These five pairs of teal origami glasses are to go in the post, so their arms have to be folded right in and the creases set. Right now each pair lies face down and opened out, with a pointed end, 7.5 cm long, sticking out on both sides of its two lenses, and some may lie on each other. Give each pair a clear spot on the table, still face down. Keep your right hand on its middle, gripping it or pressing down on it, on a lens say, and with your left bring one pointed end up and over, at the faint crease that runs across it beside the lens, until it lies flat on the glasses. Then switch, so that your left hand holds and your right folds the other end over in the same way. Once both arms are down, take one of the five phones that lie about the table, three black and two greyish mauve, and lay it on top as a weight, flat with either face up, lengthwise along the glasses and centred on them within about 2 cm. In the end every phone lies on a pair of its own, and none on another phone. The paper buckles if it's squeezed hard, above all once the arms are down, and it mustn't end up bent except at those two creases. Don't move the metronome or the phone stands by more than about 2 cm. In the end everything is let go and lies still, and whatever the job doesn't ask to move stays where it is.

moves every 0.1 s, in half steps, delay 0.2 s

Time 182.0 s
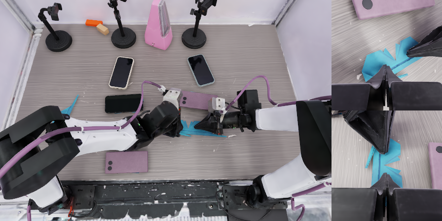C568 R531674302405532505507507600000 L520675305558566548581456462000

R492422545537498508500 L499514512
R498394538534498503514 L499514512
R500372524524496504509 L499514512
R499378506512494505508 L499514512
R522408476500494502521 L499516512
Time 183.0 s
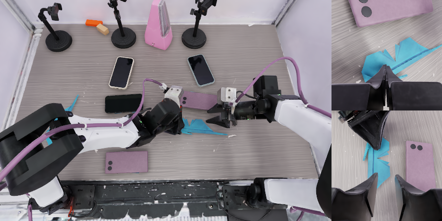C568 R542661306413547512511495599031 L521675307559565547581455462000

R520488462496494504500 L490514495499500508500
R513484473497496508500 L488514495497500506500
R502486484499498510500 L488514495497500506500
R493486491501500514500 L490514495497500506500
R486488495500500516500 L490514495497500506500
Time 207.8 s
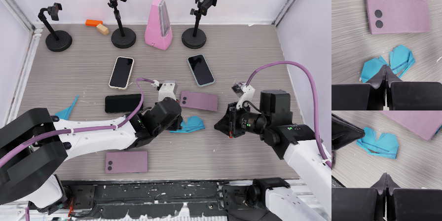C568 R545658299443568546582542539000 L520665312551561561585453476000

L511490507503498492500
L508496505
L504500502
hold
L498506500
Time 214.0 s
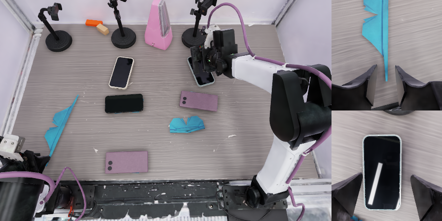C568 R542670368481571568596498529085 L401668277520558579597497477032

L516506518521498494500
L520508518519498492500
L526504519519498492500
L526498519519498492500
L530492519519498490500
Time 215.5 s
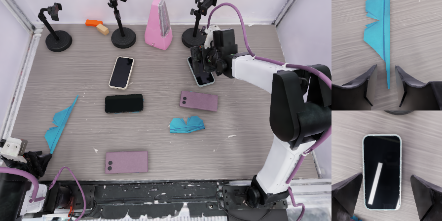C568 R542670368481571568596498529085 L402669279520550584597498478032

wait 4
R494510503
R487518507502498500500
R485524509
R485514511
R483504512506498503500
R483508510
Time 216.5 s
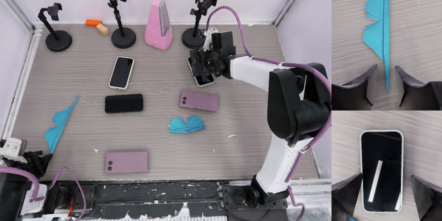C568 R542674368481573566596499529085 L402669279520550585598498478032

R481514508
R483516506
R484522500500496500500
R486528497496498498500
R488528495
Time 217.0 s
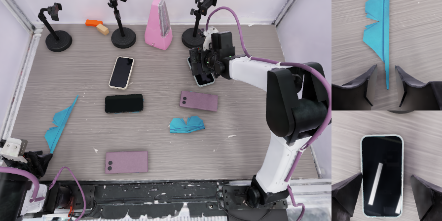C568 R541674369480571568596499529085 L402669279520550585598498478032

R489528493
R489528493
R489528493
R489528493
R489528493
R491526493494498497500
R491526491494498497500
R491526491494498497500
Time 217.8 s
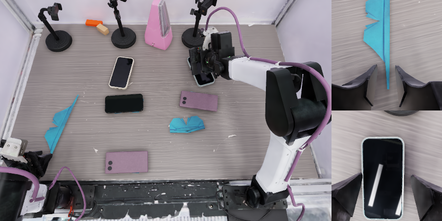C568 R540674370480570568596499529085 L402669279520550584598499478032

R491526491494498497500
R491526491494498497500
R491526491494498497500
R491526491494498497500
R491526491494498497500
R493532489492498497500
R491536489492498497500
R491536489492498497474
R493536489492498497474
R497534490492498495482
R501538486491498493495
R499502488496498496500
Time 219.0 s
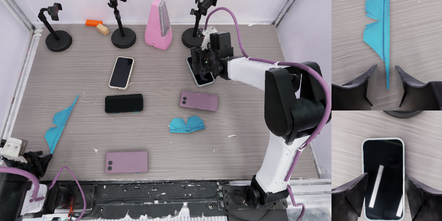C568 R539674370480569569596500529063 L402669279520550584598499478032

R497466494502498498500
R495448487502488498500
R494432481502480498500
R487426465500464498500
R480422456502452500500
R473422443506444505500
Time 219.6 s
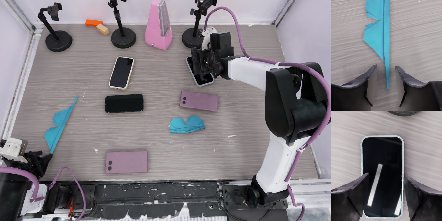C568 R540673368478572566594498534060 L402669279520550584598499478032

R471430429508440505500
R470444415508440505500
R468450411508440505500
R474450435510452505500
R472452435509454507500
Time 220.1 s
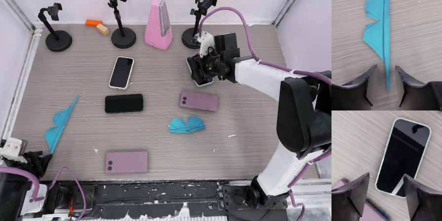C568 R535669354459573554579500561060 L402669279520550584598499478032

R470452431509454507500
R473458429507458507500
R467456423509456507500
R462456418509452507500
R461460420509454507500
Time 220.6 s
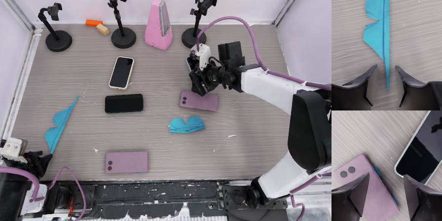C568 R533667342448574543564500577060 L402669279520550584598499478032

R460460414507452509500
R462464412507452509500
R465466420505456509500
R464468414505452509500
R464470412505448509500
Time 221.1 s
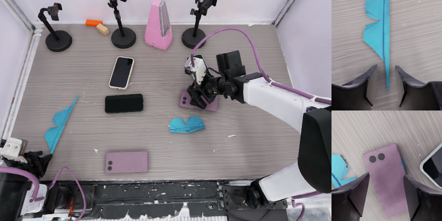C568 R529666327439573529543500590060 L402669279520550584598499478032

R469472423503456508500
R471474425503454508500
R474476431503456508500
R476480433503458508500
R478482436503458508500
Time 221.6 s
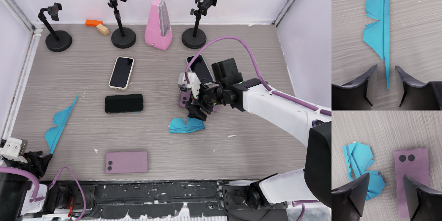C568 R525666315434573514521500598060 L402669279520550584598499478032

R479480444503458508500
R480480452503460510500
R482480458501466510500
R483482468501472510500
R484488474499476510500
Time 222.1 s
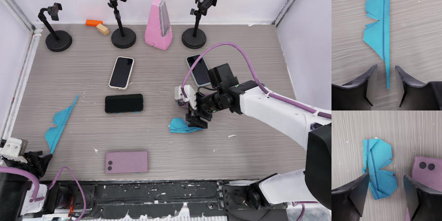C568 R524667308433574501501500600060 L402669279520550584598499478032

R484492480499480510500
R484496482499482510500
R483492484499484510500
R483486486499486510500
R483482486499490510500
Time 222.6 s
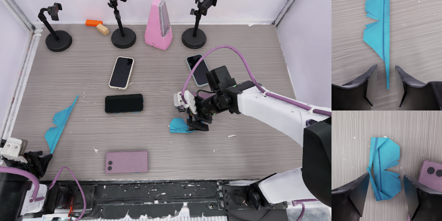C568 R524669306433574495492499600060 L402669279520550584598499478032

R483480486497492510500
R483478488497492510500
R485478489497494510500
R487480491499494510500
R488480497501496508500
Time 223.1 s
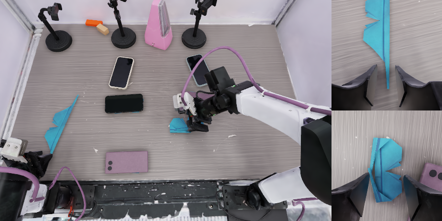C568 R523670304432573492489501599060 L402669279520550584598499478032

R492482503501498506500
R493484505
R497486508
R499490508
R499494506
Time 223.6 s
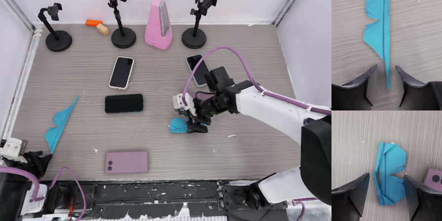C568 R522668303430571490488502599060 L402669279520550584598499478032

R500498504
hold
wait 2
R503486508502512498500
R505470515502524498500
R509466533502538498505
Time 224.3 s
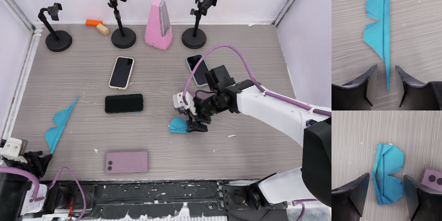C568 R521667304430570491488501599060 L402669279520550584598499478032

R514470548500550498505
R522488568498556496509
R530500583497562494506
R535504600499564494508
R537504614501564494505
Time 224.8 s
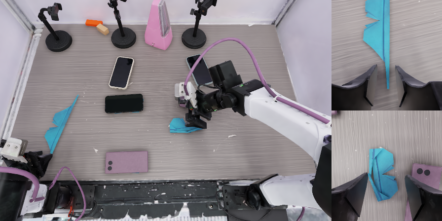C568 R521660309428569506509500600069 L402669279520550584598499478032

R531506599500552496500
R531514599500548496513
R535516600500550496512
R533514596500546496509
R536512606502548496500
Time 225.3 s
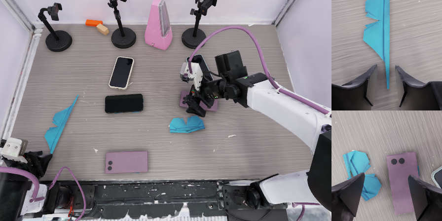C568 R525659323433570525536501593085 L402669279520550584598499478032

R538512610502550496500
R536512602502546496500
R538514604502550496500
R542514606502552496500
R539512596502546496500
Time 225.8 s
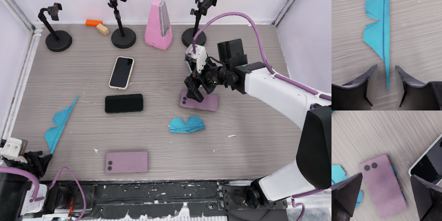C568 R529659339441571538555502583085 L402669279520550584598499478032

R542516603504552496500
R544520603502556496500
R540518588504548496500
R540522586504550496500
R543524578504550496500
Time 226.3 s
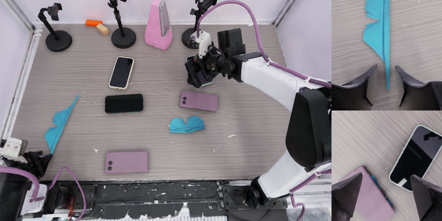C568 R532660353452572550573501568085 L402669279520550584598499478032

R539522576504548496500
R538526570504550496500
R536528562504548496500
R535528556506546497500
R531522549506540497500
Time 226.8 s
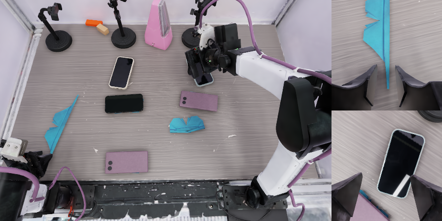C568 R535664361464573558586501551085 L402669279520550584598499478032

R528522543508534497500
R524522539508530497500
R521524536508526497500
R519528532508524497500
R515530528506522497500
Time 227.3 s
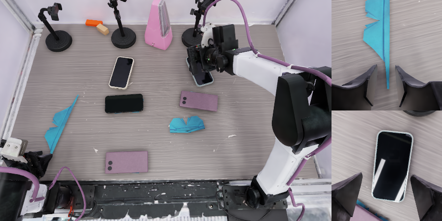C568 R537666365473573562592501539085 L402669279520550584598499478032

R514524525506518497500
R512522521506514497500
R510520519506512497500
R510518517506512497500
R511518515504510496500
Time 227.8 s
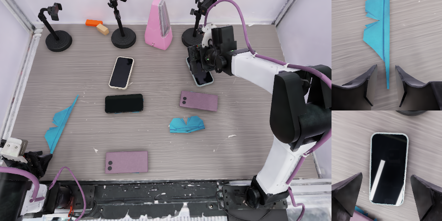C568 R538668366476573564594501535085 L402669279520550584598499478032

R511520515504510496500
R509520511502508496500
R507514507502506498500
R504506502
hold
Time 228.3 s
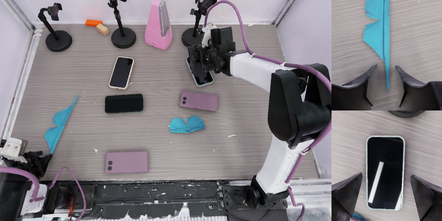C568 R539670368479572566595499531085 L402669279520550584598499478032

R500502496
R501504492
R501506492
R501504492
R498500496
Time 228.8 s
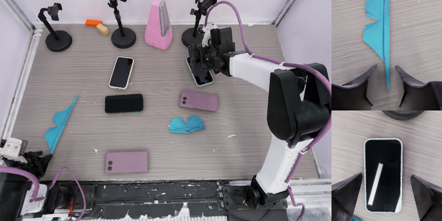C568 R539670369480571567595499530085 L402669279520550584598499478032

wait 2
R492504497500492500500
R484510494498482498500
R486520497498484498500
R488526499498486498500
R492526499498490498500
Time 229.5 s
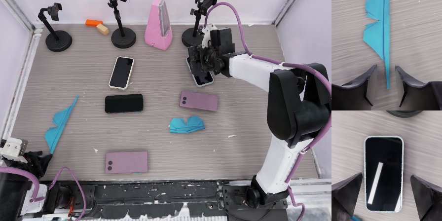C568 R539670368478571567595498532085 L402669279520550584598499478032

R494528499498492498500
R496526502498494500500
R496526504498494500500
R496524502498494500500
R496524502
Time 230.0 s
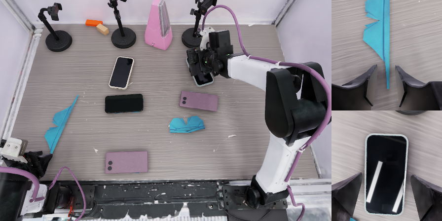C568 R538674368478572565594498534085 L402669279520550584598499478032

R498522504498496500500
R498518504
R498516502
R498512504
R498508504
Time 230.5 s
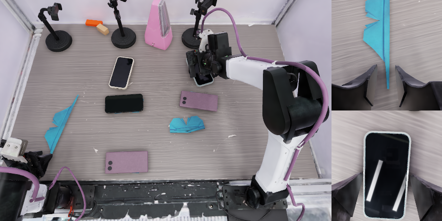C568 R538677368478573564594498534085 L402669279520550584598499478032

R498508504
R498508504
R498508504
R498508502
R498508500
R500508498
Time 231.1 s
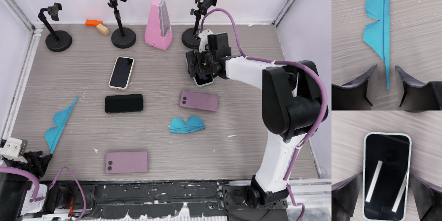C568 R538677369477572565594498535085 L402669279520550584598499478032

R500506496
R503506494
R503506494
R503508494
R503510494496502500474
R503512492494502499474
